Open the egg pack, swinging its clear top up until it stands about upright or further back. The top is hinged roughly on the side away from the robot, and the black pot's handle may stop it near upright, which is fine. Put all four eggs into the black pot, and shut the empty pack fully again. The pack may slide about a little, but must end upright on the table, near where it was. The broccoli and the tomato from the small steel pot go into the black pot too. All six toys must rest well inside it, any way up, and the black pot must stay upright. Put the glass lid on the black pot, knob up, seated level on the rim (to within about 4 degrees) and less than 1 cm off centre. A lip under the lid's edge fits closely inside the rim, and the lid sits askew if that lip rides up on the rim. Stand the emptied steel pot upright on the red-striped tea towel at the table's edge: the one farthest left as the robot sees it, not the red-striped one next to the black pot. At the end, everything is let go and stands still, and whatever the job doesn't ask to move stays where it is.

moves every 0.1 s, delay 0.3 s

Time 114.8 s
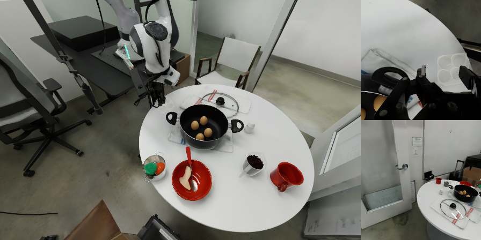C548 R477617387488597520460477589056e454457428

R498500453500499497500
R498500455500499497500
R498500454501500497500
R499500453501500497500
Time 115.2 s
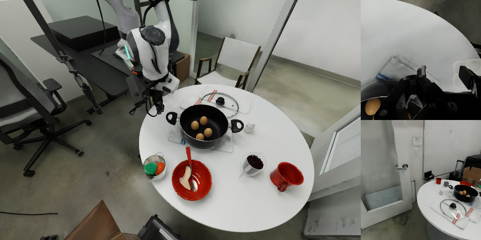C548 R477617372489598516461481590056e453461424

R499501454501500497500
R500501453500500497500
R500501453500500496500
R501501454500499496500
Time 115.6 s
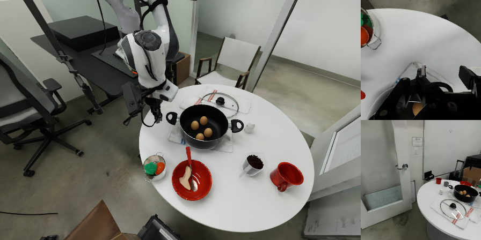C548 R477617358491599512462485591056e452465420

R500501453501499496500
R500501452501500496500
R501501453501500496500
R501502453500500496500
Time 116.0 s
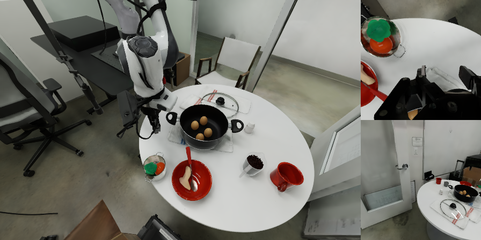C548 R477617344492599508462489592056e452470415

R501502452500500496500
R501503453500500496500
R501507455500500495500
R501511458500500495500
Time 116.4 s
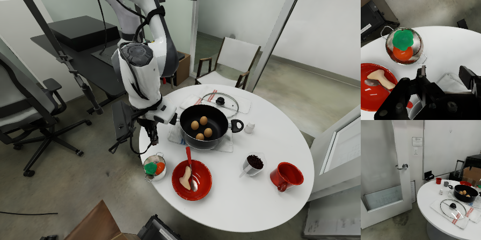C548 R477617330494600505463493593056e451477411

R501510470501500495500
R500516479501499496500
R501519485501499496500
R501516490502499496500
